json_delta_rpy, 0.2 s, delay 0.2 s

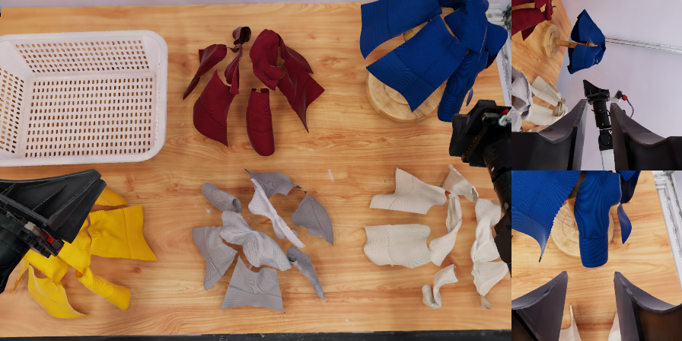R 401 -337 223, 92 -8 -39, -9 -100 -2, 46. L 278 194 351, 86 -46 -22, 20 -10 98, 23. Camera 149 1 823, 28 0 -96, -2 -100 0

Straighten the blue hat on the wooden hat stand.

{"right": {"position": {"x": 0.2, "y": -0.8, "z": -0.1}, "rotation": {"roll": -0.2, "pitch": 0.1, "yaw": 0.0}, "grip": 0.53}, "left": {"grip": 0.28}}
